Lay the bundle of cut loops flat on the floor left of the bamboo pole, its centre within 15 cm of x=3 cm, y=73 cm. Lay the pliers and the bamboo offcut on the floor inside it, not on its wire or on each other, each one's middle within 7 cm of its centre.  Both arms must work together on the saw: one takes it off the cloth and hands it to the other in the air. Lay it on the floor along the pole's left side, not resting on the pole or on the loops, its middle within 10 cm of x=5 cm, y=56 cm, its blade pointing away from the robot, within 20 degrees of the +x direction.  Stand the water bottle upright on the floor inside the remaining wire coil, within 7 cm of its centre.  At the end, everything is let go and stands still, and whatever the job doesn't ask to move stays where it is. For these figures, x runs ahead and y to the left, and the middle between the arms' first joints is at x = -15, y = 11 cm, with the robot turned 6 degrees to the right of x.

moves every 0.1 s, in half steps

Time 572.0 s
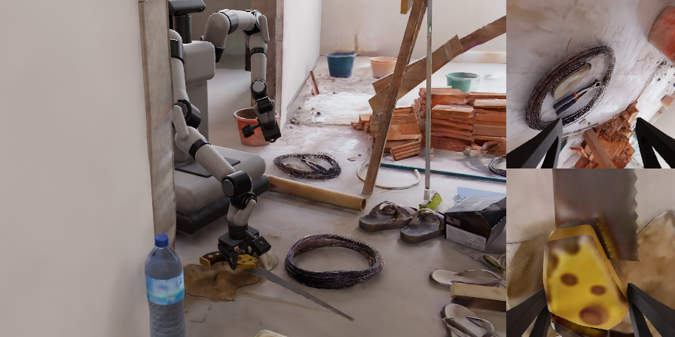C520 R491693593510599506427512433060e447598640 L516662800511570571469435569062e497549811

R554316355485528460490e489410462
R552310383493528454490e485410467
R543324399494524458490e485418474
R519384424490512478490e490450485
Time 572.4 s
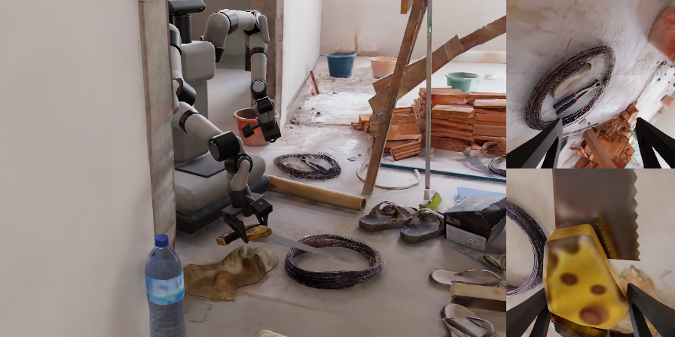C520 R501660571536593496422528444060e444583634 L516662800511570571469435569062e497549811

R505468482498502494490
R495516511
R495512511
R495502503
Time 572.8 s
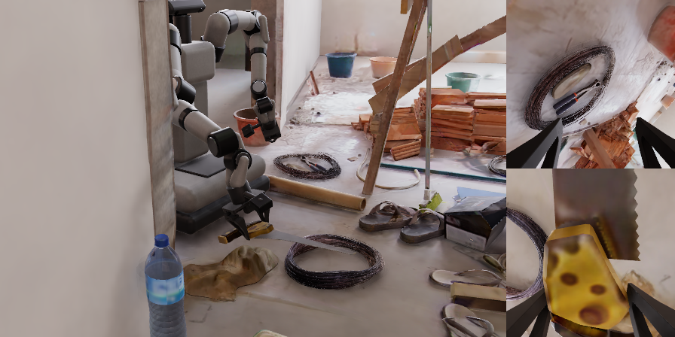C520 R501660571537593496422528444060e444582634 L516662800511570571469435569062e497549811

hold
R500496500
R499496498
hold
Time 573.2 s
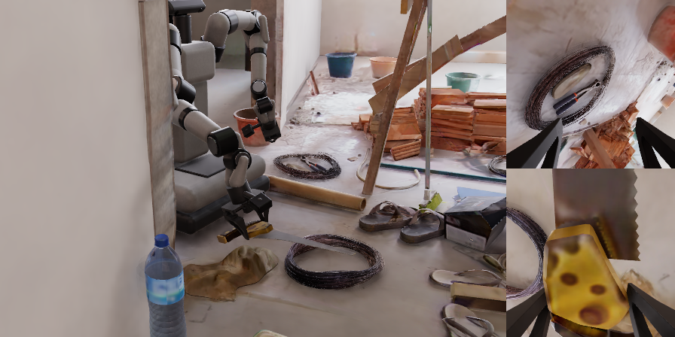C520 R501659570537593496422528444060e444582634 L516662800511570571469435569062e497549811

hold
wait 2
R509502503501500497490e497502499
R535510513499496491490e499512503
R568520526498494482490e502526506
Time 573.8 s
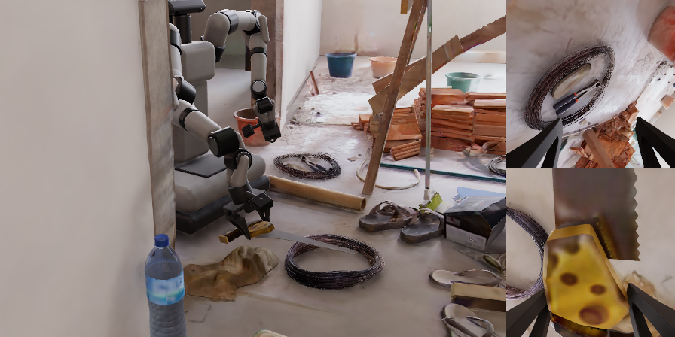C520 R504659571540592496424531443060e445584635 L516662800511570571469435569062e497549811

R612528548494490470490e505542511
R638538576497488463490e507554517
R645538598503490457490e508564523
R650532616508494454490e509570528
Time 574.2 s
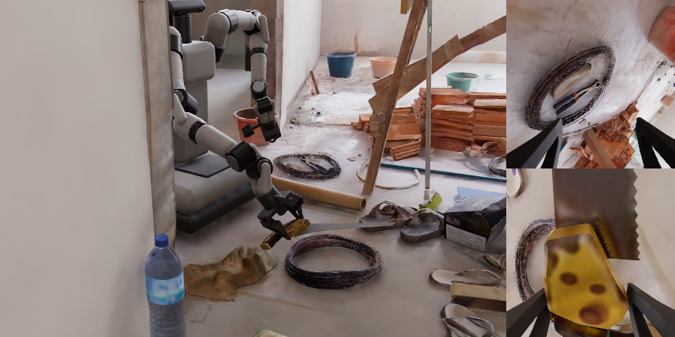C520 R531665586563578499438549438060e445593638 L516662800511570571469435569062e497549811

R655522644514496449490e509576535
R653508667522500447490e508578540
R634498678530506448490e504576545
R609492673538514453490e499574549
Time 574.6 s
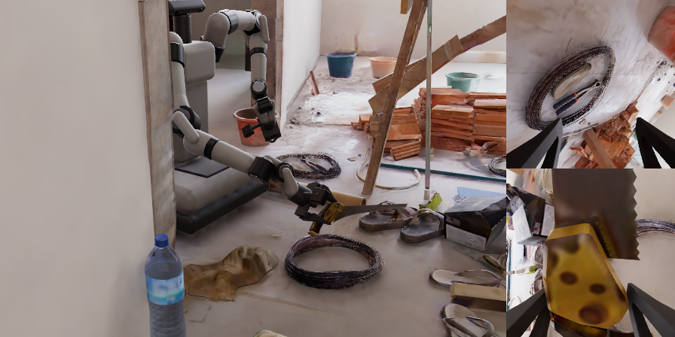C520 R559666618586550507460576449060e447607645 L516662800511570571469435569062e497549811

R588484667546520457490e497570550
R566478656551522465490e496566551
R547478642551522473490e494558552
R533480620549522479490e493550548
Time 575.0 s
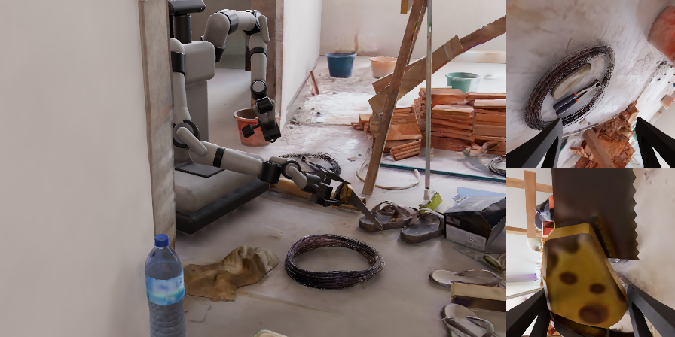C520 R572662647596527506475595483060e446619654 L516662800511570571469435569062e497549811

R519486600547520488490e494542545
R510490583540516492490e494534538
R505492562530514494490e494526531
R504496538518508498490e496516519
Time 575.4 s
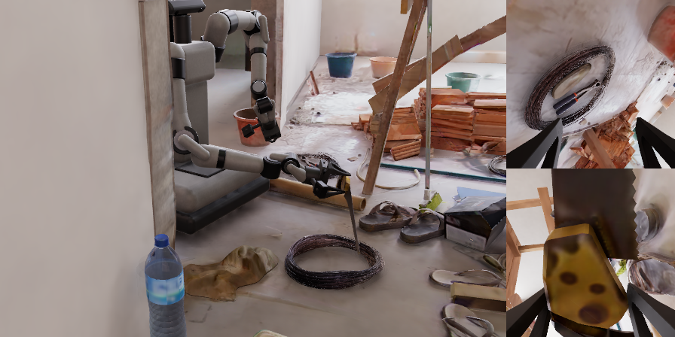C520 R574661661598521502479597508060e445625661 L516662800511570571469435569062e497549811

R501496516509504499490e499508510
R502494506
R501494502
hold
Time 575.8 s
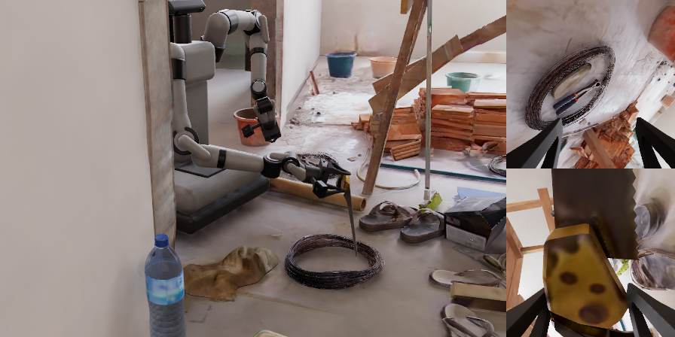C520 R574660663598521502479597511060e445625661 L516662800511570571469435569062e497549811

hold
hold
hold
hold
